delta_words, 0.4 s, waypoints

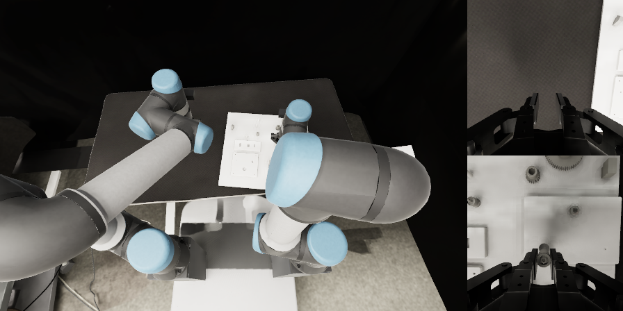R 196 879 524, 1 99 17, 99 0 -10, 15. L -194 768 518, 0 100 9, 100 0 -5, 23. Camera 949, -2 88 47, 100 2 0

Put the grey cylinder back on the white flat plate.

R right 2 down 4 away 8 tipnear 6 close 15 L right 1 tipaway 0 close 1
